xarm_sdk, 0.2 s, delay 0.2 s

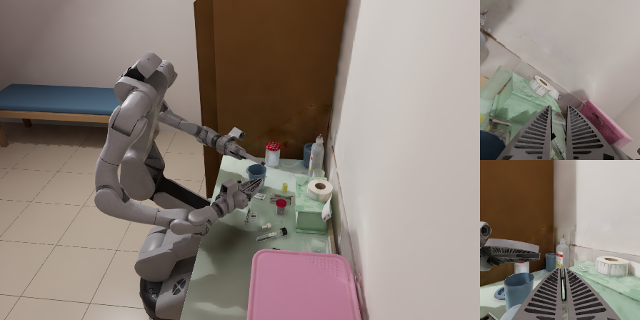R 449 -100 188, 63 78 2, 78 -63 1, 6. L 446 13 209, 83 -56 -3, -40 -63 66, 27. Camera 490 -1305 1122, -8 82 -56, 99 10 0
right.set_servo_cartesian([449.1, -99.7, 188.3, 31.7, -88.8, -160.6])
right.set_gripper_position(39)
left.set_servo_cartesian([445.6, 12.9, 209.0, 92.9, -48.5, 53.6])
left.set_gripper_position(190)

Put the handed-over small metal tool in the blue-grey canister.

right.set_servo_cartesian([458.5, -70.1, 202.8, 23.7, -84.0, -148.7])
right.set_gripper_position(0)
left.set_servo_cartesian([448.7, -4.4, 208.4, 90.8, -31.5, 50.7])
left.set_gripper_position(203)
